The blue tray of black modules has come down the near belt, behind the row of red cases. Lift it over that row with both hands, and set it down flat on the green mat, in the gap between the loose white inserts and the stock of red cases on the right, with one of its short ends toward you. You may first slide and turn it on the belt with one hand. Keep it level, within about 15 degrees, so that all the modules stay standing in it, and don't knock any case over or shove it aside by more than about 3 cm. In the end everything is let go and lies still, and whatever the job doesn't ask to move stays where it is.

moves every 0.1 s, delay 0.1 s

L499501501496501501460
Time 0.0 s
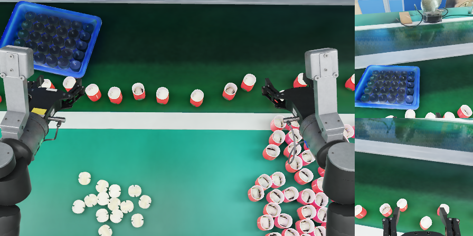C572 R559680330490557581599499513070e573675204 L444682331509557581599501488071e424673204

L497502502493502501460
L493502506489501501464
L488504508484499502482
L482505512483495504493e442467551
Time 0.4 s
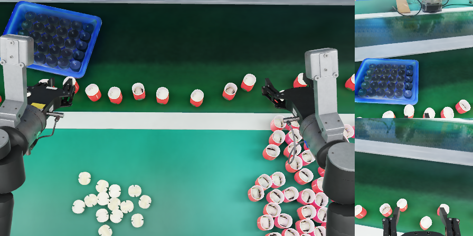C572 R559680330490557581599499513070e573675204 L444684331511567574599499486027e420671211

L476508513482490504500e461471553
L473509514483484503500e486483548
L473509514486481502500e502491542
L478507515492480500500e508496533
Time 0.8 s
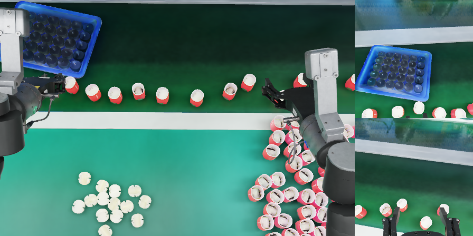C572 R559680330490557581599499513070e573675204 L437687335500580560600500501023e409664227

L485505514496482499500
L488507510498483499500
L482505510499482501500
L483506510499483501500e466451527
